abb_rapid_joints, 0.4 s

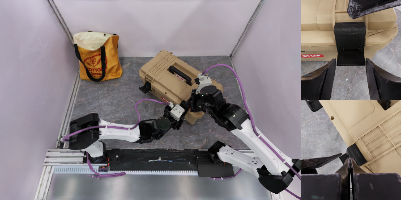R joints 39 50 60 -45 11 25, 212 -146 258, 73 38 -57, 29 -93 -25, 0. L joints -78 91 48 30 -34 -6, 185 -111 180, 72 -66 -19, -68 -73 -2, 50. Camera -166 9 954, 49 3 -87, 1 -100 -3
T_ROB_R: MoveAbsJ [38.8,50.5,59.7,-44.9,10.7,24.7], vmax, fine, tool0;
T_ROB_R: g_MoveTo 0.0;
T_ROB_L: MoveAbsJ [-77.6,91.3,47.7,29.8,-33.9,-5.8], vmax, fine, tool0;
T_ROB_L: g_MoveTo 50.3;

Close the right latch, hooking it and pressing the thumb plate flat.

T_ROB_R: MoveAbsJ [41.2,48.7,52.8,-40.2,12.6,26.2], vmax, fine, tool0;
T_ROB_L: MoveAbsJ [-77.6,91.7,47.9,29.3,-34.3,-6.8], vmax, fine, tool0;
T_ROB_L: g_MoveTo 43.7;
